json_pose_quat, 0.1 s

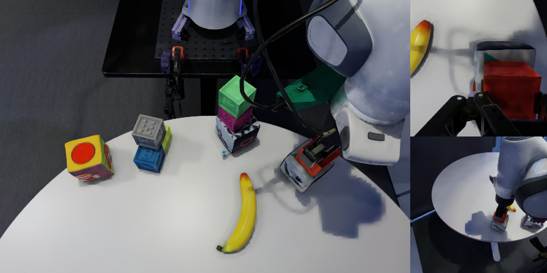R 459 211 111, 0 0 -100, -58 82 0, 49. Camera 673 -19 615, -45 -1 -89, -2 100 0
{"arm": {"position": [0.459, 0.211, 0.111], "rotation": [0.001, 0.304, -0.953, 0.001], "gripper": 0.049}}

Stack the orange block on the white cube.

{"arm": {"rotation": [0.001, 0.303, -0.953, 0.002], "gripper": 0.016}}
